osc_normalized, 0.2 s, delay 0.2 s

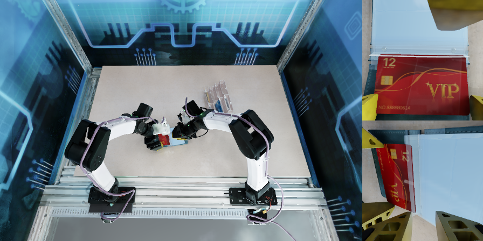R 269 32 34, -10 64 -76, 14 -75 -65, 22. L 274 115 23, 9 -46 -88, -98 -18 0, 84. Camera -159 -6 953, 50 1 -87, 1 -100 -1

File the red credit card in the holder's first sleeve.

[0.001, -0.002, 0.004, 0.000, 0.000, 0.000, 0.53, -0.002, 0.065, 0.009, 0.000, 0.000, 0.000, -0.57]
